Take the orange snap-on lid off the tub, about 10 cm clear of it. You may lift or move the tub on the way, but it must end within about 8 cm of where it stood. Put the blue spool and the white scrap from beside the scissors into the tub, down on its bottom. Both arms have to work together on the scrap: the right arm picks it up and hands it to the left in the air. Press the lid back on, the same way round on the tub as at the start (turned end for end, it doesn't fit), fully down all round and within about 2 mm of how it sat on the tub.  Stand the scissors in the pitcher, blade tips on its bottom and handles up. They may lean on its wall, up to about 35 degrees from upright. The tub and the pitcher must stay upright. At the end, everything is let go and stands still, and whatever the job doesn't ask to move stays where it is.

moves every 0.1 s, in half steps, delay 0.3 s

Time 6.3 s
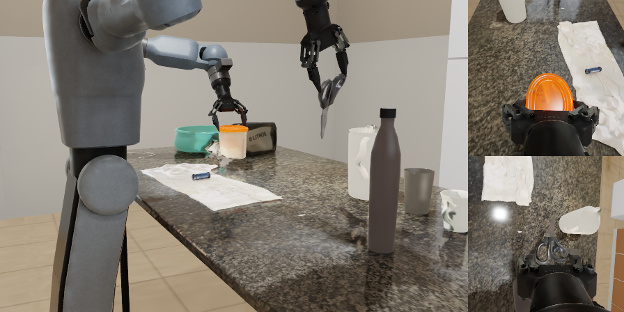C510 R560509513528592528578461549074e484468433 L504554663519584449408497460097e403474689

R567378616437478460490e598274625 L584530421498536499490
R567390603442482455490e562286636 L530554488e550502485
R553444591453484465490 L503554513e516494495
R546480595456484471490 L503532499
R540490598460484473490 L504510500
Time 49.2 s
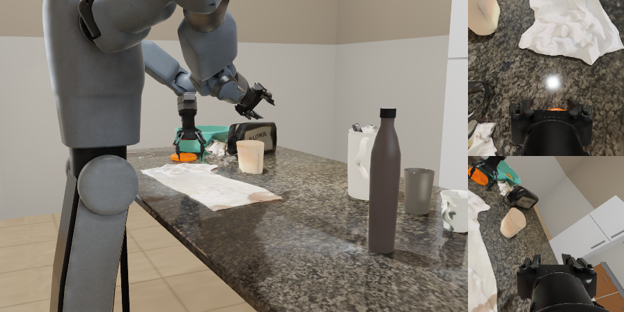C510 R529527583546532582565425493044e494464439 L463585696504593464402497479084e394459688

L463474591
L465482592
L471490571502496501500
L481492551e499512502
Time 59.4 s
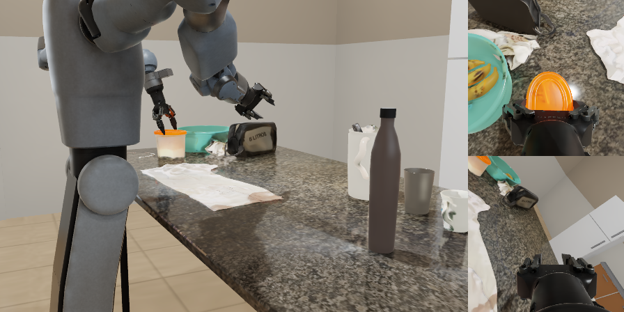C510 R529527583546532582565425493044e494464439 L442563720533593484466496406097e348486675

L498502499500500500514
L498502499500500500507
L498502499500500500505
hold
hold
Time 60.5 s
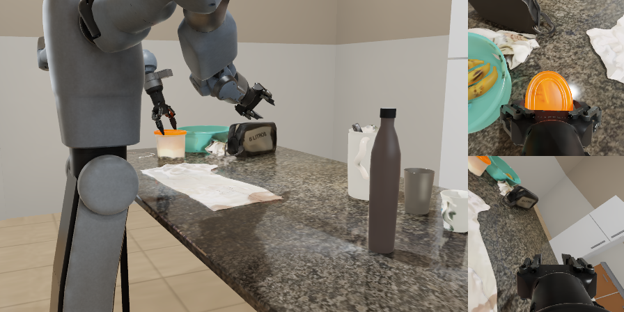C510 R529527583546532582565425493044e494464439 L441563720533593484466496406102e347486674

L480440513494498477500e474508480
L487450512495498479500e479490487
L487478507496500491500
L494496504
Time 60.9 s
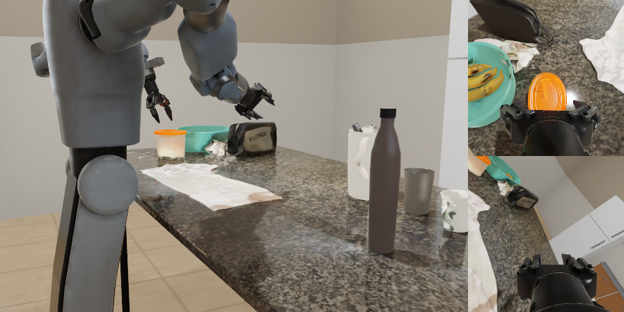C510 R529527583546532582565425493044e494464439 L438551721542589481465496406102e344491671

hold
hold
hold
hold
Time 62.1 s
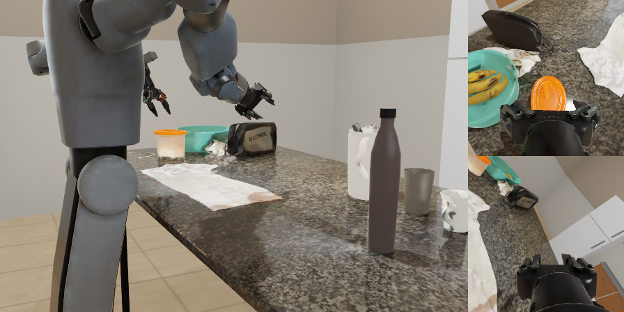C510 R529527583546532582565425493044e494464439 L436546723548585479465496406102e342489670

hold
hold
hold
hold
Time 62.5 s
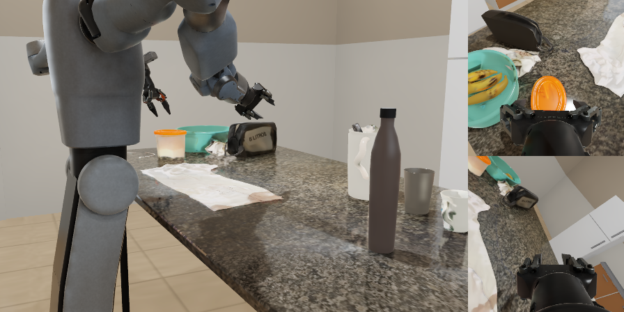C510 R529527583546532582565425493044e494464439 L436546722548585479465496406102e342489670

done
